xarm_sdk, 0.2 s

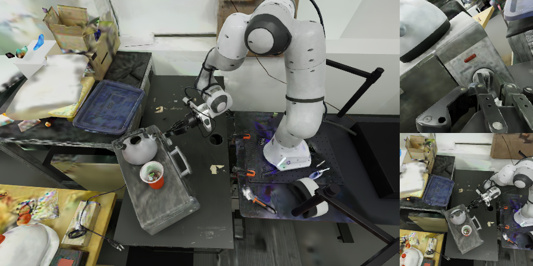R 538 -40 143, 85 49 -21, 31 -77 -56, 20. Camera 369 496 950, 2 -56 -83, -100 -3 0
arm.set_servo_cartesian([537.6, -39.5, 143.4, -110.4, -53.4, -43.4])
arm.set_gripper_position(188)

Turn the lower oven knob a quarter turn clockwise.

arm.set_servo_cartesian([518.7, -47.1, 145.3, -109.9, -53.2, -43.7])
arm.set_gripper_position(494)
